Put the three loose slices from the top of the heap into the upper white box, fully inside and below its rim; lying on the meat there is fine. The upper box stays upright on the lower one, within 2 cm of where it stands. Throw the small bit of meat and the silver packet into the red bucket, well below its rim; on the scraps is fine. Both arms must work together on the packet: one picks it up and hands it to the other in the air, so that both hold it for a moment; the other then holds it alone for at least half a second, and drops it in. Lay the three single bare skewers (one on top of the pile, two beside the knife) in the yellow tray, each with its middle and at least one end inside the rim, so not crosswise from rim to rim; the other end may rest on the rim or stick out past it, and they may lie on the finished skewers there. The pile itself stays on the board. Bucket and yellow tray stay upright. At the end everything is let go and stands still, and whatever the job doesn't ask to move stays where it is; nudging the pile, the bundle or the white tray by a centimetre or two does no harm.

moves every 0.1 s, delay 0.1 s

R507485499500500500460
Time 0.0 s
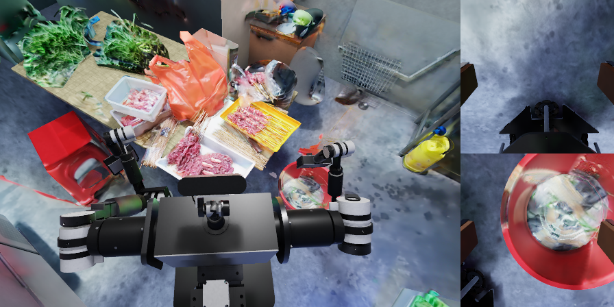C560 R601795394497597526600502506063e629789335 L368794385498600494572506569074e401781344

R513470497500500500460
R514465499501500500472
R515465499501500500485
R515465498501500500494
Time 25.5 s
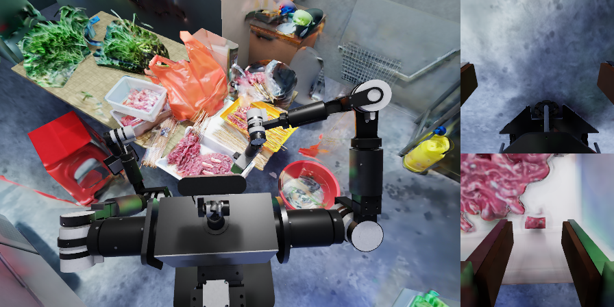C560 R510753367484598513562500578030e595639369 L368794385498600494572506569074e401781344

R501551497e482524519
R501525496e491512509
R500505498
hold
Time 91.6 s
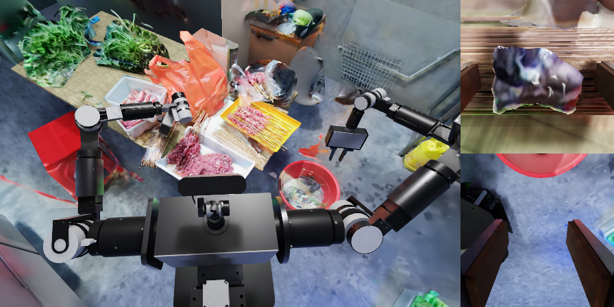C560 R618745377496597474599500487036e672648335 L416756426459591511525500597070e376670378

L500502500
L500502500
L500502500
L500502500
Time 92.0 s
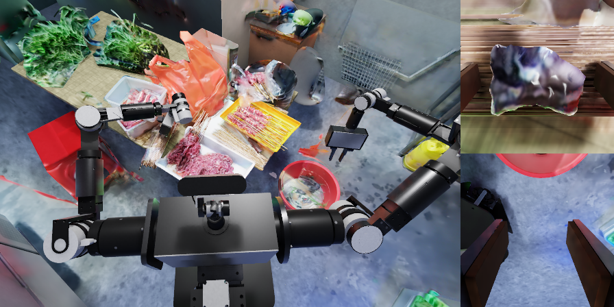C560 R618745377496597474599500487036e672648335 L416757426459591511525500597070e376670378

L500502500
L500500500
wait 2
L500499499
L500498499
L500497500
L500498501
L500499500500500500493
L500500500500500500493
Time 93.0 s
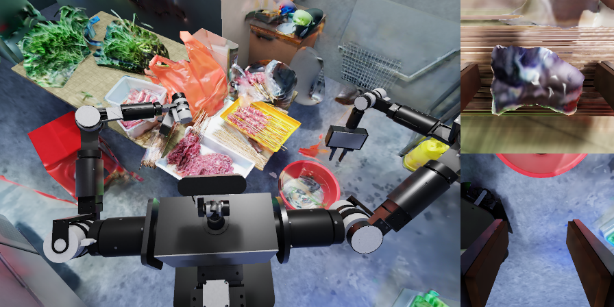C560 R618745377496597474599500487036e672648335 L416757426459591511525500597066e376670378

L500500500500500500486
L500500500500500500486
L500500500500500500486
L500500500500500500486
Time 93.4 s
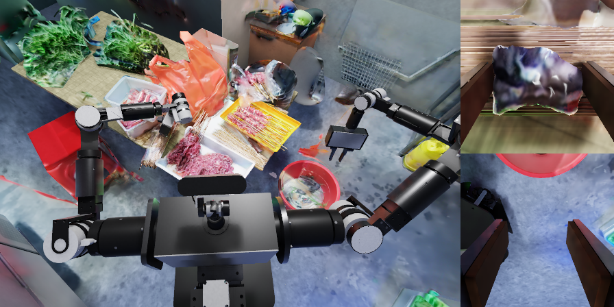C560 R618745377496597474599500487036e672648335 L416757426459591511525500597049e376670378

L500500500500500500486
L500500500500500500493
L500500500500500500493
L500500500500500500493
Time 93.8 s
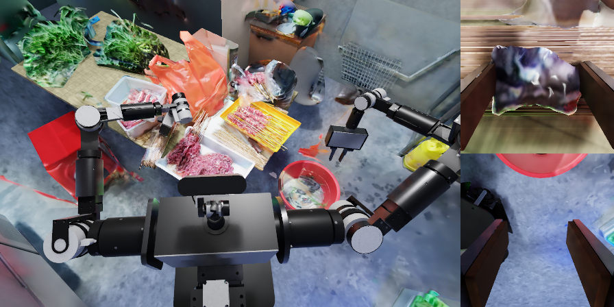C560 R618745377496597474599500487036e672648335 L416757426459591511525500597049e376670378

L500501500
L500502500
L499502500
L500500500
L500500500
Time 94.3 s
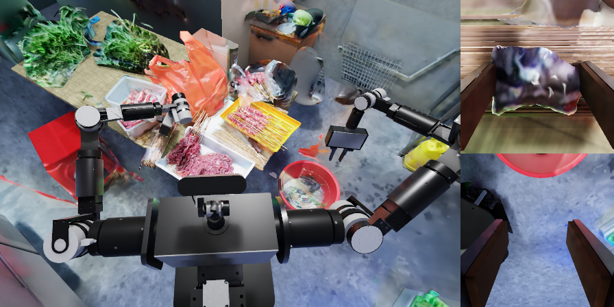C560 R618745377496597474599500487036e672648335 L416756426459591511526500596049e376669377

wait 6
L504489499500505500490
L507478498500511500490
L509475497500514500490
L511476497500516500490
L512478497501516501490
